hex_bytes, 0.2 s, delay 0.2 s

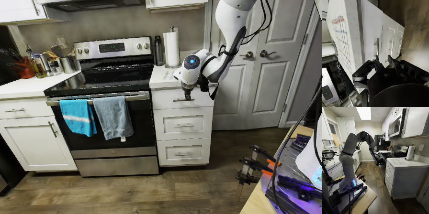R 135 382 921, 4 73 68, -1 68 -73, 39. Camera 321, -3 44 90, 100 7 0

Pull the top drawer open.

7FF80080F8077F77F98F8
